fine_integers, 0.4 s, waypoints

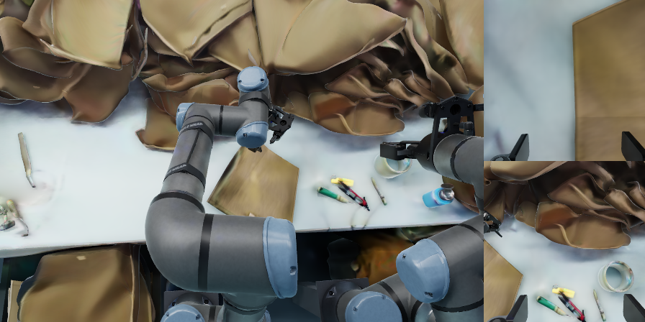R 373 -285 402, 44 -1 -90, 2 -100 2, 88. L 527 -31 55, -16 -20 -97, -78 63 0, 88. Camera 140 108 1096, 29 -5 -95, -6 -100 3
37259,-28541,40187,30441,328,7107,8759,52736,-3086,5542,12540,-26144,1634,8758

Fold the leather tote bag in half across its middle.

37260,-28542,40188,30440,328,7107,8760,51807,-3938,2440,12562,-26084,1657,2598
